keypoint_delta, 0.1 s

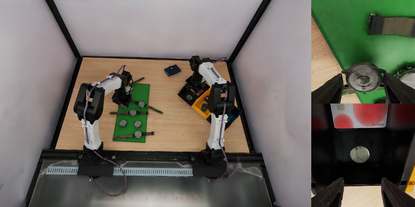R 259 884 604, 1 100 -2, 68 -2 -73, 48. L -171 935 527, -2 100 -4, 94 0 -33, 52. Camera 972, 3 87 50, 100 -3 0

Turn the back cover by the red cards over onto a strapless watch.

R500530501502499502496502509 L500516505489500509516500499
